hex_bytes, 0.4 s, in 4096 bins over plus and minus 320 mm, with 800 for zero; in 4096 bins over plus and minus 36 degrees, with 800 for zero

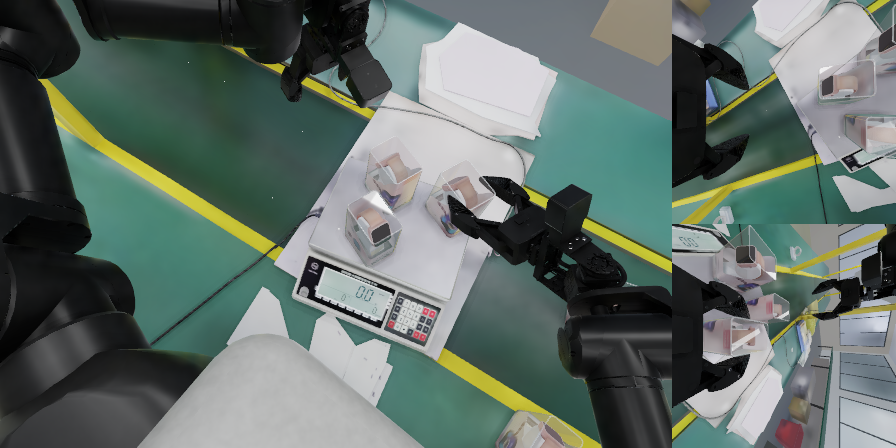R 231 663 323, -46 42 78, 86 0 50, 67. L -31 611 496, -12 98 18, -86 -1 -52, 84. Camera 884, 0 93 36, 100 0 0

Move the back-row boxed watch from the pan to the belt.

8527FE7D88008008006E68008008008008008001AD
